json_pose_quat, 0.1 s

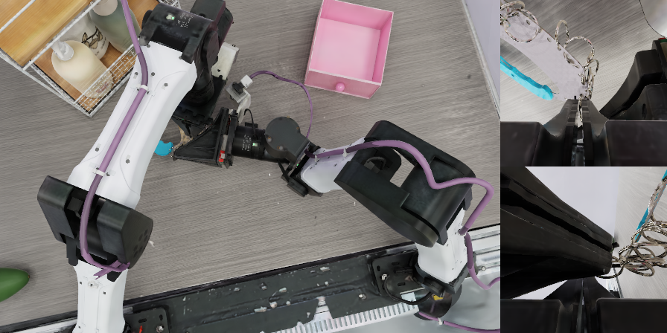R 307 105 107, 37 93 -2, -1 -2 -100, 2. L 348 79 103, -6 4 -100, -55 -84 0, 2. Camera 149 21 745, 16 -4 -99, -21 -98 1
{"right": {"position": [0.307, 0.105, 0.107], "rotation": [0.687, -0.702, 0.134, -0.131], "gripper": 0.002}, "left": {"position": [0.348, 0.079, 0.103], "rotation": [0.011, -0.958, 0.285, 0.034], "gripper": 0.002}}

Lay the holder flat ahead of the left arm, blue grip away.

{"right": {"position": [0.311, 0.103, 0.106], "rotation": [0.684, -0.702, 0.143, -0.136], "gripper": 0.000}, "left": {"position": [0.341, 0.082, 0.104], "rotation": [0.016, -0.956, 0.289, 0.047], "gripper": 0.000}}
